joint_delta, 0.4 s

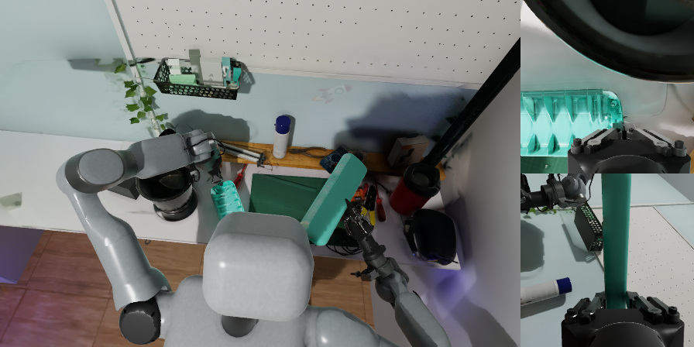R joints 40 -24 -107 118 -33 29 56, 382 -285 258, 69 57 45, -25 -40 88, 29. L joints 108 64 -60 -93 92 -37 -36, 520 144 73, 9 -15 -98, 92 40 2, 2. Camera -114 -40 1119, 56 3 -83, 9 -100 2

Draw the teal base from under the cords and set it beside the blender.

R500500500500500500500471 L556619569679638615286498
